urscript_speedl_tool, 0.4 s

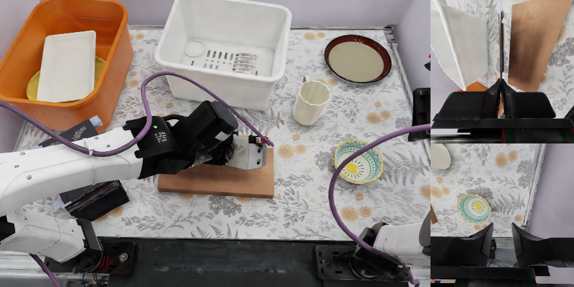R 445 608 357, 2 91 41, 100 -3 1, 40. L -21 613 348, 38 76 53, -4 59 -81, 2. Camera 775, -1 88 48, 100 1 0

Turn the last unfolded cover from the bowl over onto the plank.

speedl(in_tool([0.000, 0.000, 0.000, 0.00, 0.00, 0.00]), a=5) # right
rq_move(144) # right
speedl(in_tool([-0.004, 0.002, -0.001, -0.01, -0.01, 0.01]), a=5) # left
rq_move(255) # left
